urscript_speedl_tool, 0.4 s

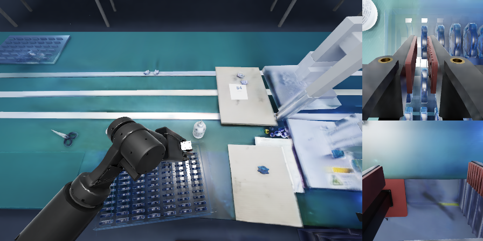R 598 526 -71, -1 100 1, 100 1 0, 86. L 31 577 146, 41 91 11, 12 7 -99, 11. Camera 641, -1 89 46, 100 1 0

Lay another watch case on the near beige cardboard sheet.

speedl(in_tool([0.000, 0.000, 0.000, 0.00, 0.00, 0.00]), a=5) # right
rq_move(0) # right
speedl(in_tool([-0.012, 0.003, 0.030, 0.00, 0.00, 0.00]), a=5) # left
rq_move(215) # left
